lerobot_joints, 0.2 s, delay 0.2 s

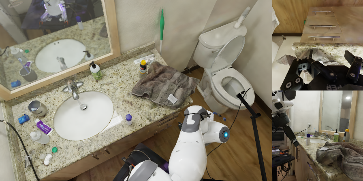R joints -135 2 38 -138 47 142 -108, 525 9 101, 23 44 -87, -89 46 0, 88. Camera 79 71 1151, 37 26 -89, 58 -81 0
{"j1.pos": -135.1, "j2.pos": 2.1, "j3.pos": 38.1, "j4.pos": -138.4, "j5.pos": 47.1, "j6.pos": 141.6, "j7.pos": -108.1, "grip.pos": 100}

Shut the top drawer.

{"done": true}
